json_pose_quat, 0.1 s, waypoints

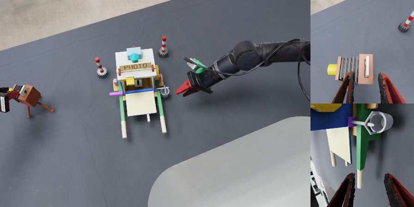R 433 -139 124, 14 69 -71, -17 -69 -71, 31. L 613 355 199, 56 -43 -71, -61 -79 0, 27. Camera 169 79 783, 37 -16 -91, -40 -92 0
{"right": {"position": [0.433, -0.139, 0.124], "rotation": [0.381, -0.918, 0.105, -0.030], "gripper": 0.031}, "left": {"position": [0.613, 0.355, 0.199], "rotation": [0.123, 0.874, -0.297, 0.364], "gripper": 0.027}}

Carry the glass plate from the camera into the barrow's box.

{"right": {"position": [0.433, -0.140, 0.123], "rotation": [0.380, -0.918, 0.108, -0.028], "gripper": 0.032}, "left": {"position": [0.622, 0.343, 0.184], "rotation": [0.122, 0.873, -0.300, 0.365], "gripper": 0.021}}
